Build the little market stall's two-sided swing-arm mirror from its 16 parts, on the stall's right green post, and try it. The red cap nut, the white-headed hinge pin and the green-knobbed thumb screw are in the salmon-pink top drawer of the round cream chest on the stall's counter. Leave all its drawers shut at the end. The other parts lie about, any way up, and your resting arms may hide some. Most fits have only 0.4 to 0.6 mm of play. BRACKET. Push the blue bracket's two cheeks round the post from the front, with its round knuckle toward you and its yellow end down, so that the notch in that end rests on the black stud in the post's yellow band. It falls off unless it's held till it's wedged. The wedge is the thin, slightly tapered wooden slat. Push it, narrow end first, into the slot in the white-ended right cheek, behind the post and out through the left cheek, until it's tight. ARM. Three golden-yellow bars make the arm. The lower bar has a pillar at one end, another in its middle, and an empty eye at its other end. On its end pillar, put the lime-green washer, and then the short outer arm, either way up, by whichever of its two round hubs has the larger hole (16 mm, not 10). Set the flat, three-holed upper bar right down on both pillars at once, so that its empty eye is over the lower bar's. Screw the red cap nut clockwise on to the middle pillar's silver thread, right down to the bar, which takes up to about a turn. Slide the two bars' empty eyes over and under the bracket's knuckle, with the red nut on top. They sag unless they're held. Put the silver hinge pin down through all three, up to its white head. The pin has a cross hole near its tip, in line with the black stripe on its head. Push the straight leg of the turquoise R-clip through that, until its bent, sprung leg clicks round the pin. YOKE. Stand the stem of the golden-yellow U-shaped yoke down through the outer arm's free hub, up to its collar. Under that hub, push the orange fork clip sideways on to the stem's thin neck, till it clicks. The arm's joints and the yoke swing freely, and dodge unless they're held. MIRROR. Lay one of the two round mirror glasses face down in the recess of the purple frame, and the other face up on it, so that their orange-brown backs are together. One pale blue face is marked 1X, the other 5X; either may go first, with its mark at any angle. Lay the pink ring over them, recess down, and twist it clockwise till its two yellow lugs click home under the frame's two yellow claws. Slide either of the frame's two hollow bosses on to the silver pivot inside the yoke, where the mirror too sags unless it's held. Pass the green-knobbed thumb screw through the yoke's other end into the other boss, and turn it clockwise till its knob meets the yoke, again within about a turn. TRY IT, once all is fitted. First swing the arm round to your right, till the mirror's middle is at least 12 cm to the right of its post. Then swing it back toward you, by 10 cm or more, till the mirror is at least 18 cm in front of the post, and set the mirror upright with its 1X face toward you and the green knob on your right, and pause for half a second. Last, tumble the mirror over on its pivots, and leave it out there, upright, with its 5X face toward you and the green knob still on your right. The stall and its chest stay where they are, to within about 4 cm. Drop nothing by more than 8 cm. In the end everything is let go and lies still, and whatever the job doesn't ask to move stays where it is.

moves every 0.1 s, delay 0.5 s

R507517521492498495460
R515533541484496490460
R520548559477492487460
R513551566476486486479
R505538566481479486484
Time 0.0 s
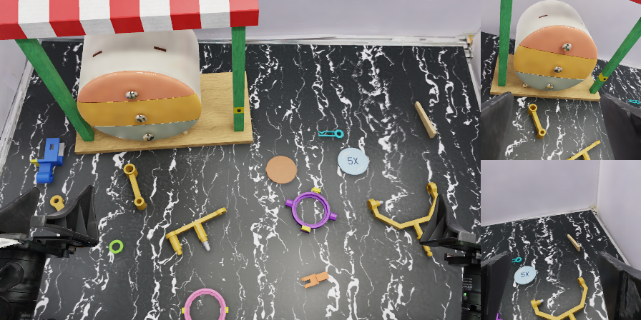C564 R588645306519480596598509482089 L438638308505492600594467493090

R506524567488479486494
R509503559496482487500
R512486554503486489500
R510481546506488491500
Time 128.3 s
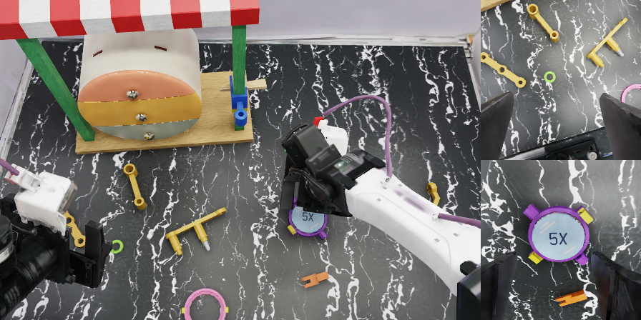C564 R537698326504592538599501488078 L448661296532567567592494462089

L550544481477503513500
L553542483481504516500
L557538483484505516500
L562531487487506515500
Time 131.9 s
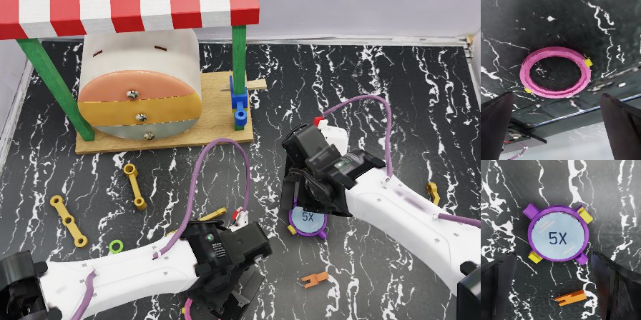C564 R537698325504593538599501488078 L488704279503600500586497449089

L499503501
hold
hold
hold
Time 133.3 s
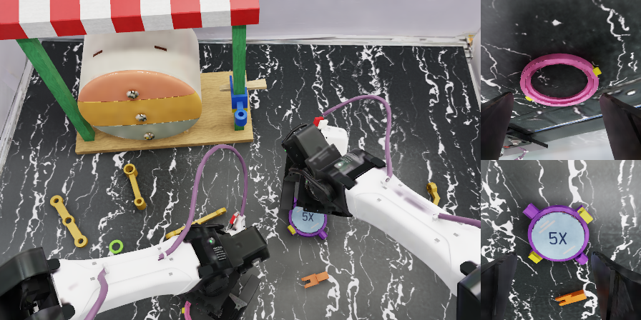C564 R537698325504593538599501488078 L486709278501600499586499449089

L501503501
L501501501
hold
hold
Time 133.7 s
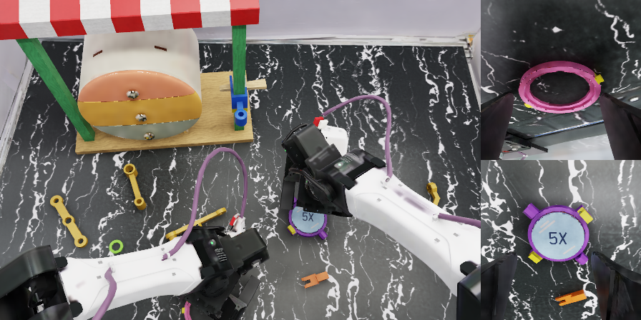C564 R537698325504593538599501488078 L486712278500600499586499449089

hold
L500501500500500501460
L500500500500500501460
L500500500500500501460
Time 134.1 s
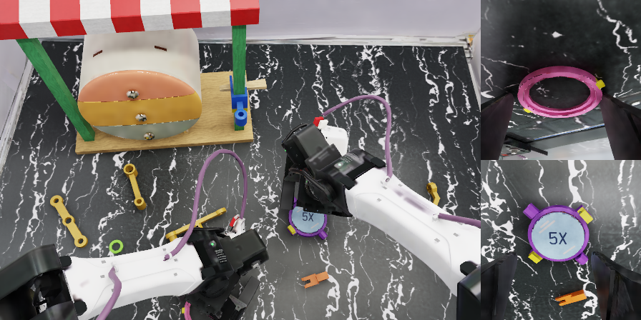C564 R537698325504593538599501488078 L486713278501600499586499449089

L500500500500500501460
L501500500500500501460
hold
hold
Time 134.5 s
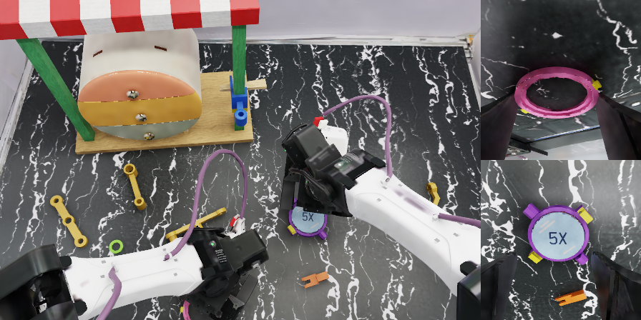C564 R537698325504593538599501488078 L486713278501600499586499449079

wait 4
R494488493504489509512 L501486500
R487477487509478517512 L500472500500500500490
R481466480514468525509 L502458502499497494490
R476461479517462528500 L506448504500495487490
R473463482520459528500 L510442509499489473490
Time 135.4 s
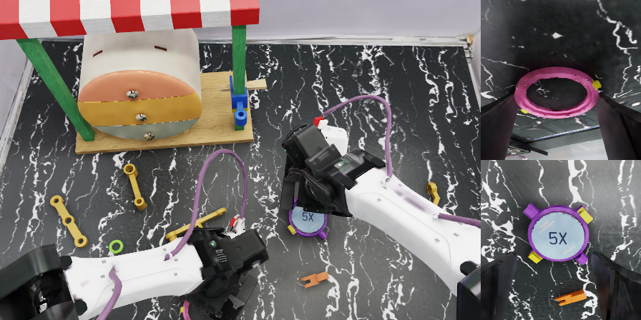C564 R537698325504593538599501488078 L486713278501600499586499449079

R471468483521458526500 L515442512498485463490
R470471482525457523500 L519443514498484455490
R470469482529457522500 L520449511497486452490
R470466482533458522500 L525449510498490449490
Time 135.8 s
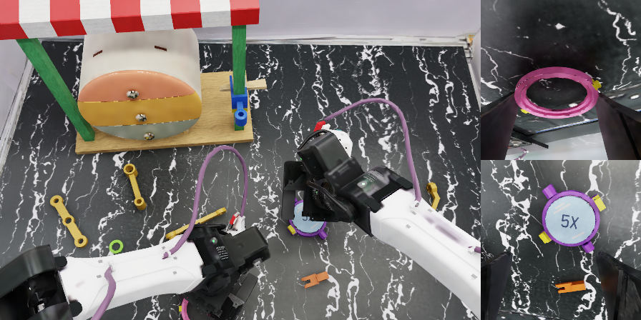C564 R534688319478586545597520510089 L486707279501600499587499451079

R471463482535458522500 L529445513501493446490
R471462482537459521500 L533438516505497443490
R472462482539460520500 L534431518509501441490
R473463479542461519500 L535424519514506441490
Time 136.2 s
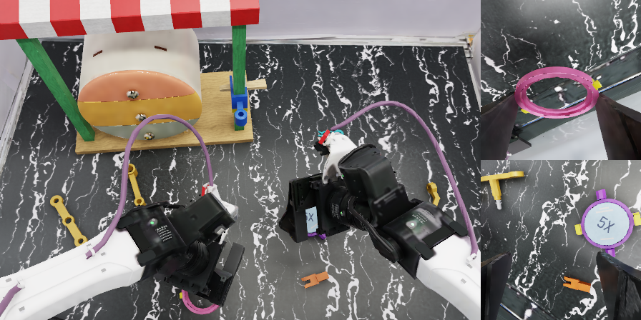C564 R528679313443568547580534549089 L487691285535593504589468468079

R474463477544462519500 L534418520519510442490
R476462477546464518500 L532411520526515444490
R478462477547465518500 L529406520531518446490
R479462476547466518500 L520423511528516459490
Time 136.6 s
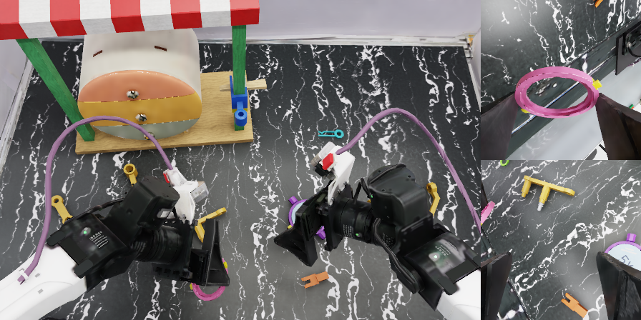C564 R522669308417541538551527582089 L491680290572569511569431479079

R481464475547466518500 L512442502523513471490
R486477481535475513500 L504458493518510481490
R492489486523483509500 L500469490514508488490
R497498489513491505500 L499479491510506493490
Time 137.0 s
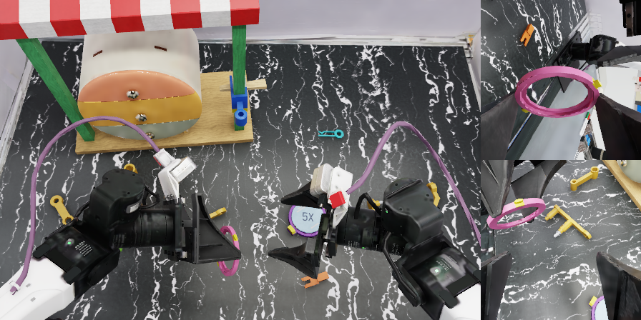C564 R515659303403516519519498598089 L499664298595527515531410469079

R498504493507494502500 L498485492508505495490
R498508495503497500500 L498488493507504496490
R499509497502497500500 L498490494506503497490
R499510498 L498492496504502498490
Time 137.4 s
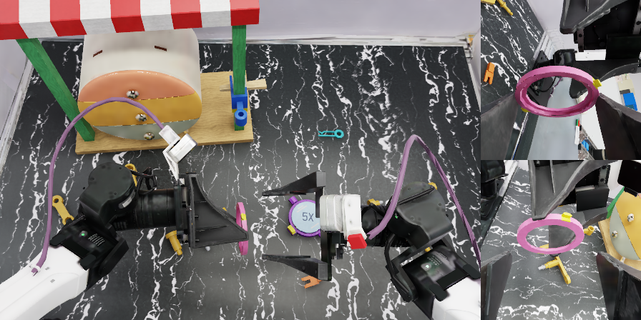C564 R511649299400500498498464593089 L502653300599505510509410457079

R499508499 L499495497
R499503500 L499498499
hold
hold
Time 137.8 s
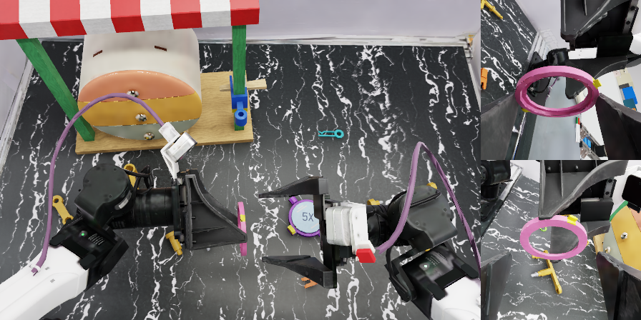C564 R510648297400498493495458590089 L502651299600501507504412453079

hold
hold
hold
hold
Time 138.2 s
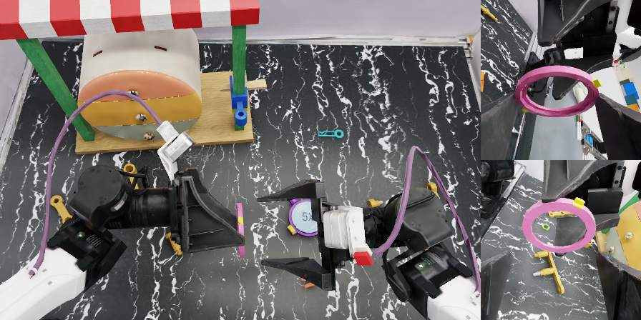C564 R510650297400498492493458590089 L502649298600500505502413451079

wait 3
R493498500500501499500
R487497501501502499500
R483496502
R484495506502504500500
R489495509501504500500
R491495508501504500500
R491493507501504500500
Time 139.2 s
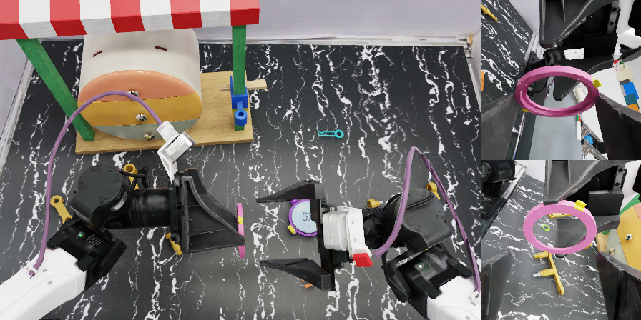C564 R509651295400499490492458590089 L502650298600500506503413451079

R490493506502503500500
R489493505501503500500
R489494504
R491494502 L502500498
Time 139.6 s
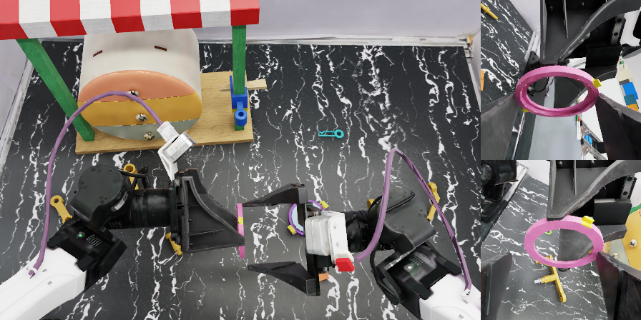C564 R505651295400499491492457590089 L502650298600500506503413451079

R494494501 L502500497
R496494500 L502500496
R496494500 L502500496
R496494499 L502500496
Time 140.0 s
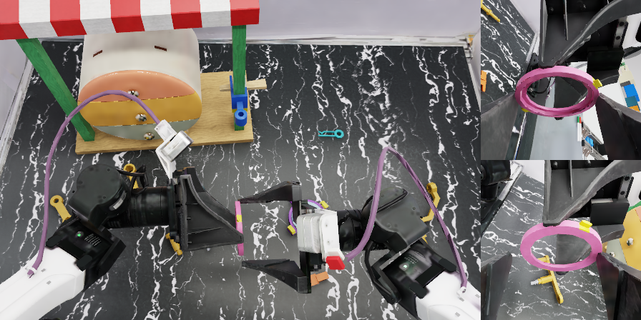C564 R502651297400500495495457590089 L501650300600500508504413451079

R496494499 L502500497
R497494500 L502500497
R498494500 L502500497
R499494500 L501500497
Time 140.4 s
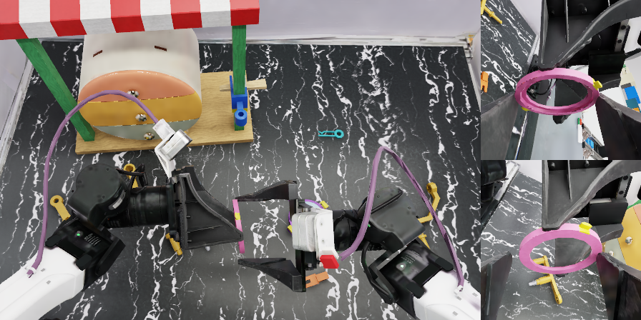C564 R502651297400500495496457590089 L501650300600500508504413451079

R499494500 L501500497
R500496501
R501500502 L497500504
R502501502 L497500505
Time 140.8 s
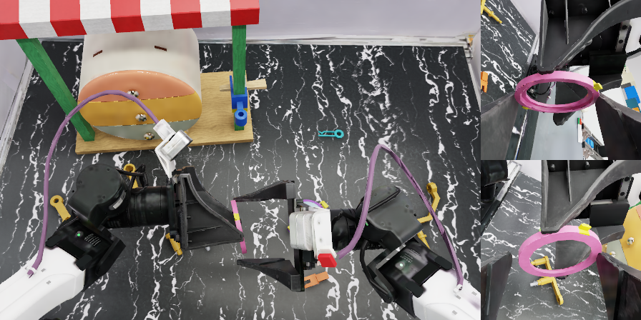C564 R501651297400501494495458591089 L501650300600500508504413451079

R502501502 L498500504
R504502501 L498500504
R505503499 L498500504
R505503498 L498500503
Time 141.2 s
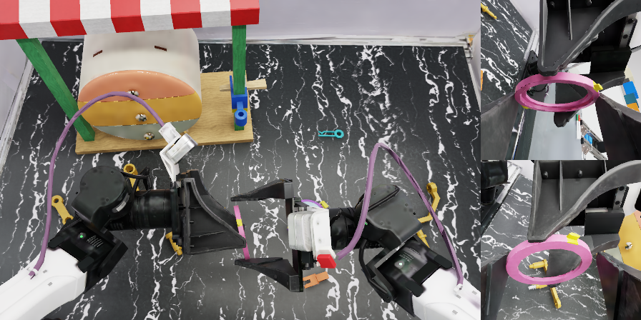C564 R500649297400500493494457590089 L502650298600500505503413451079

R504504498 L499500502
R504504498
R504504498
R504505498
R504505498
R504504498
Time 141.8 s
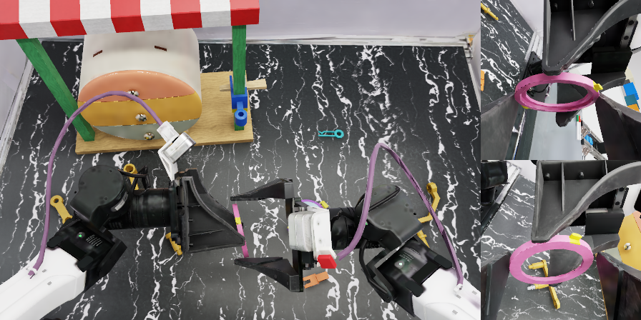C564 R500649297400500493494456590089 L502650298600500506503413451079

R503503499
R502501500
hold
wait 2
R500501500500500500460
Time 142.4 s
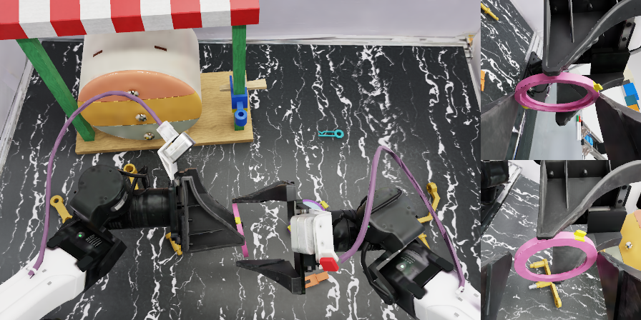C564 R501649296400500493494456590089 L502650298600500506503413451079

R500501500500500500460
R500501500500499500460
R500501500500500500460
R500501500500500500460
hold
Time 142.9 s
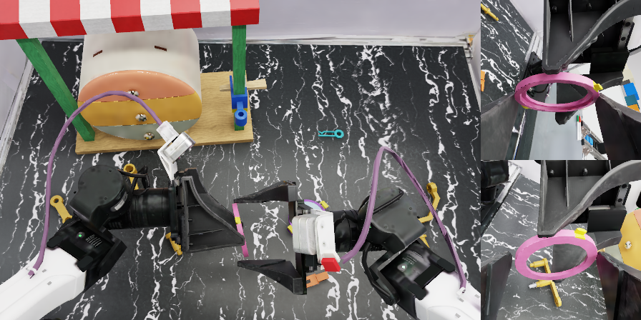C564 R501649296400499494495456590079 L502650298600500505503413451079

hold
hold
hold
hold
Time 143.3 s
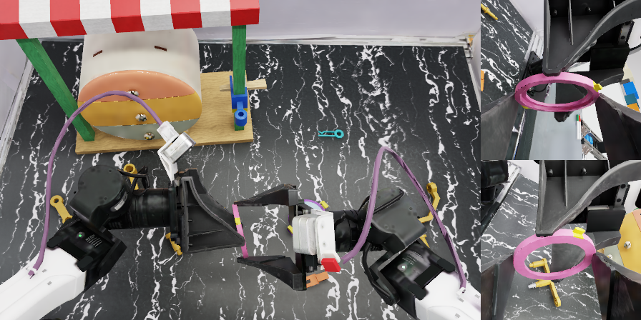C564 R501649296400499494495456589079 L502650298600500505503413451079

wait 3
R500501500500500500514
R500501500500500500512
R500501500500500500511
R500499501
R500497502500499500500
R500498502
R500498502500496498500
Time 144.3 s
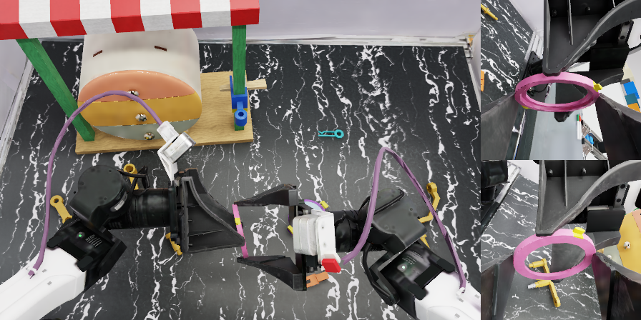C564 R502650296400499494494456589088 L502650298600500505503413450079

R499498501500494497500
R499497502500492496500
R499496501500491495500
R499497500500490495500
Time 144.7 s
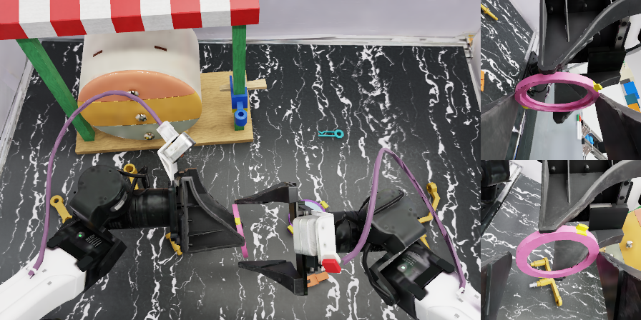C564 R502650296400500493494456590089 L502650298600500505503413450079

R500500499499490494500
R500501498499492495500
R500502497499495496500
R500501496499496497500
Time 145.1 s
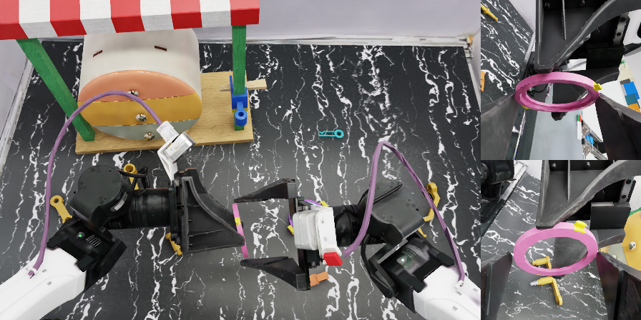C564 R502650297401502488488456589089 L502650298600500506503413450079

R500500498499498498500
R500498499
R499497499
R499497500
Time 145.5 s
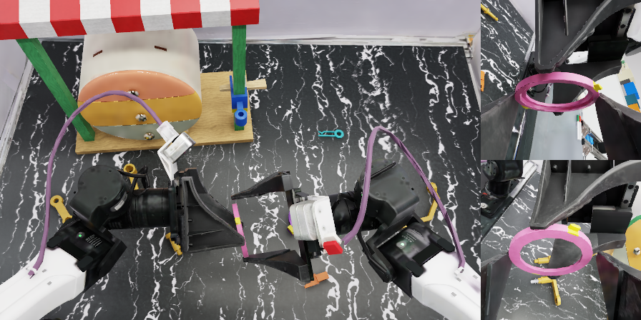C564 R502650297402506481480457588089 L502650298600500506503413451079

hold
hold
hold
hold
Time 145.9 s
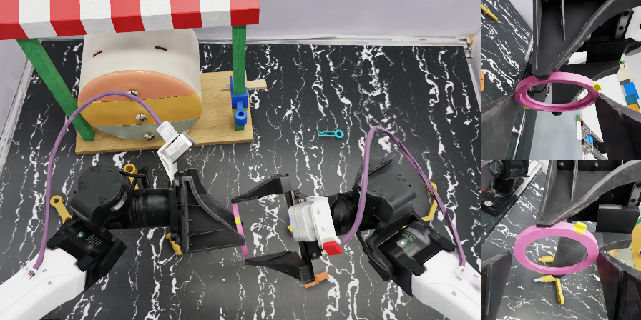C564 R502650297402507480479457588089 L502650298600500506503413451079

hold
hold
R500499500500500500460
R500499500500500500460
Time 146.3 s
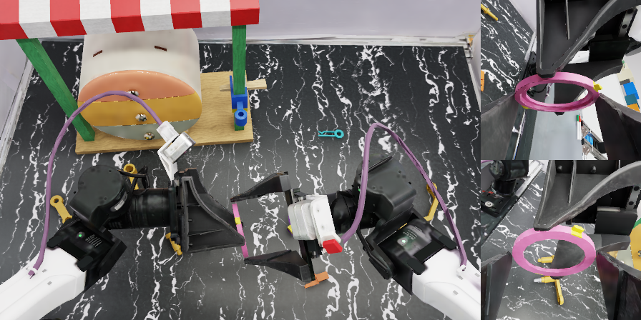C564 R502650297402507479478458588089 L502650298600500506503413451079

R500499500500500501460
R500499500500500501460
R500499500500500501460
hold
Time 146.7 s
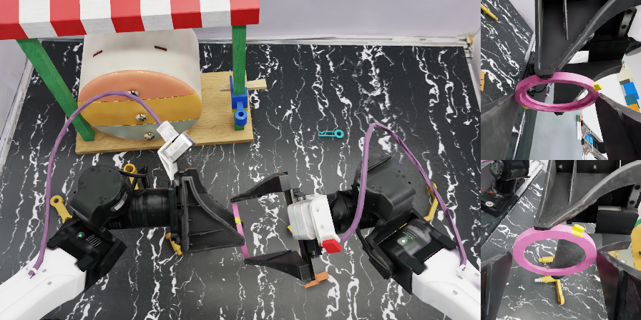C564 R502650297403507479478458588079 L502650298600500506503413451079

hold
hold
hold
L500500500500500500514
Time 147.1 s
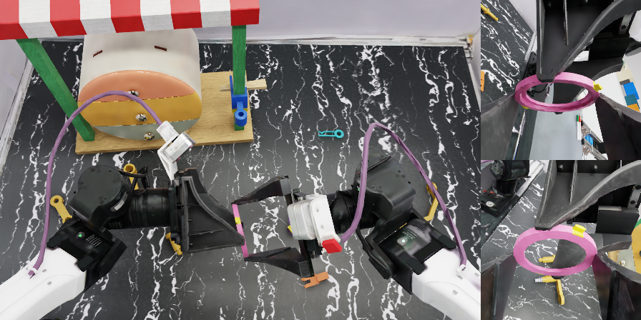C564 R502650297403507479478458588079 L502650298600500506503413451079

L500501500500500500512
L499501500500500500511
R501502499
R501505499 L496500500
R501505499 L493500500
R501504499 L482500499
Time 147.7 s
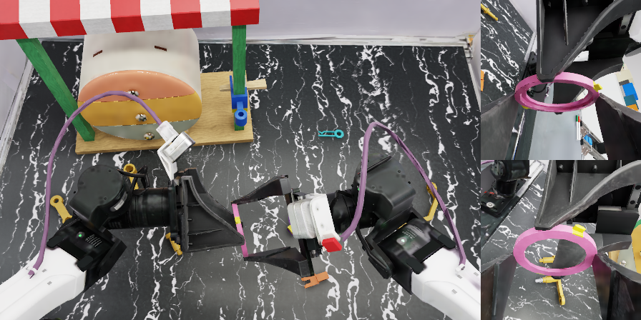C564 R502649297402506479478457588079 L502650298600500506503413451088

R501503499 L472499497501499500500
R501501498 L462498495
R501501499 L458497490
R507512506488509491490 L472497488502505500500
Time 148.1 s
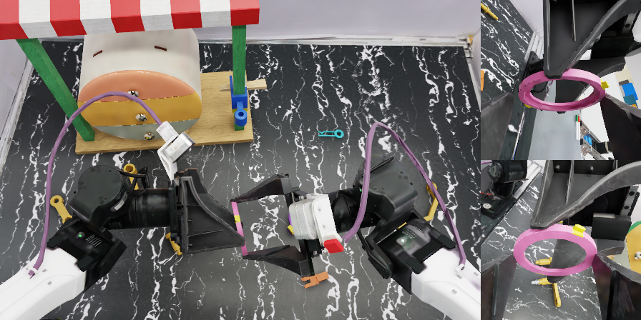C564 R502649297402506479479457588079 L501650299600500506503412452090

R513522514477517484490 L485499487501506501500
R519530520467525477490 L497500488501507501500
R522531525463530474490 L500499491501505501500
R523531526461532473490 L501497492502504500500
